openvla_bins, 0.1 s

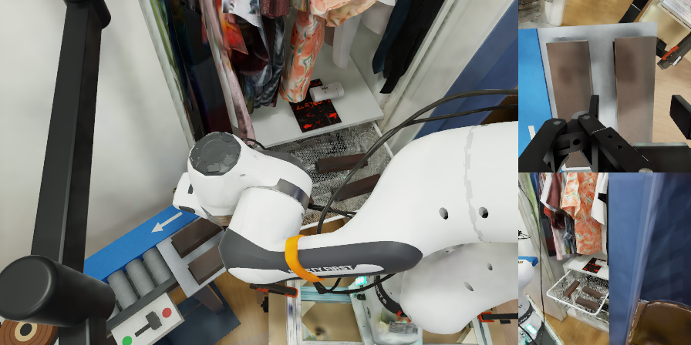R -59 130 761, 0 46 89, 54 75 -38, 68. Camera 968, 0 -45 -89

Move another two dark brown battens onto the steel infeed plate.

133 119 133 127 133 138 195
